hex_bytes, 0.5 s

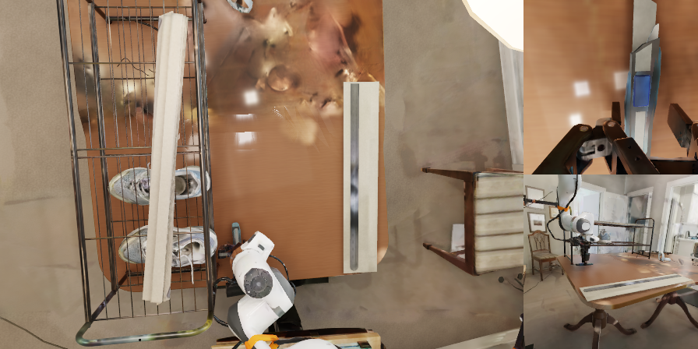R 20 1103 -328, -13 99 -1, -99 -13 -5, 50. Camera 1122, 9 99 -9, 100 -9 0

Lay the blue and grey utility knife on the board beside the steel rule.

80080280C8008008007A4
